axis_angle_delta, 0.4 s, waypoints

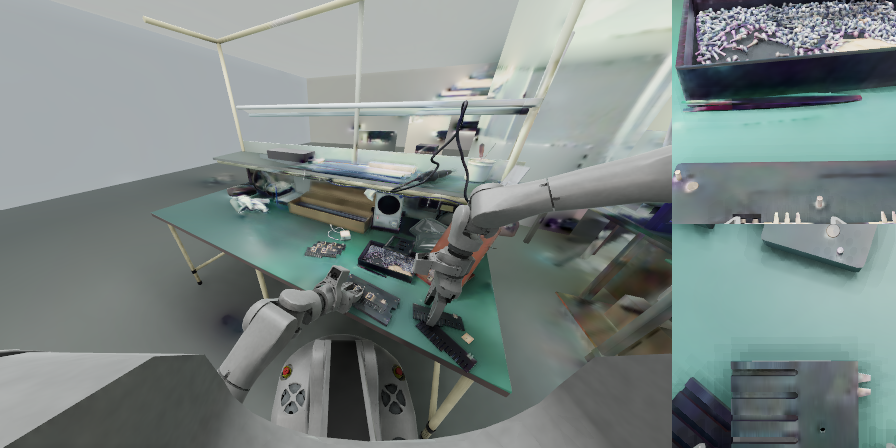R 156 -281 23, -4 9 -99, 94 -32 -7, 73. L 246 -46 29, 67 -51 -55, -61 -79 -1, 35. Base. Camera -239 24 582, 87 0 -50, 0 -100 0

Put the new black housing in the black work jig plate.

right position: 0.0 0.0 -0.5; rotation: -0.24 -0.16 0.96 0.1; gripper: 7.3
left rotation: -0.87 -0.50 -0.01 0.1; gripper: 3.6
